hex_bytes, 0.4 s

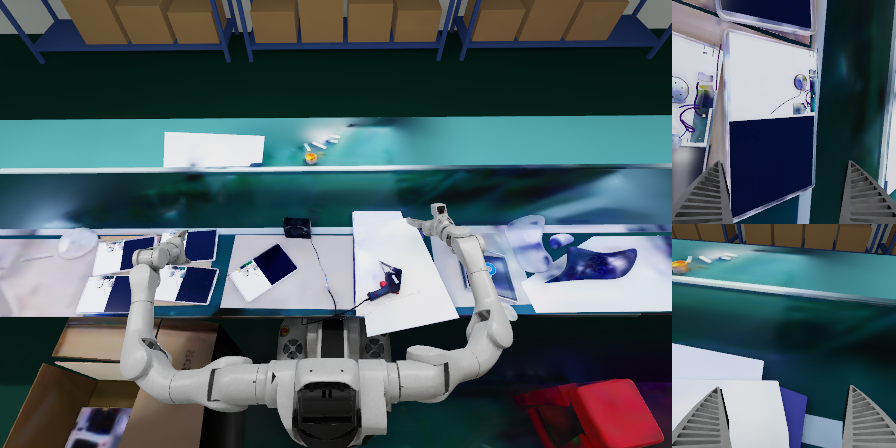R 359 1240 887, -16 65 74, 98 0 22, 119. L -627 1267 764, -6 79 62, -7 -62 78, 119. Camera 1360, -1 82 57, 100 1 0

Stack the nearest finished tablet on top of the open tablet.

8008008008008008000008097E883C800800800000
